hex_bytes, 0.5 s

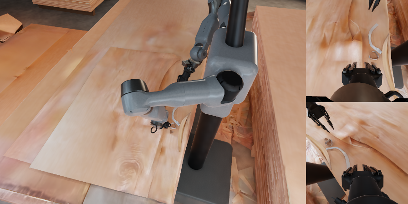R 169 1030 1017, -35 91 -20, -50 0 87, 25. L 53 1070 744, 9 90 42, 98 0 -20, 35. Camera 1106, 0 75 67, 100 0 0

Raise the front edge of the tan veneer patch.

7C18337DD7E7810847B5E8127EB8268008008009AF
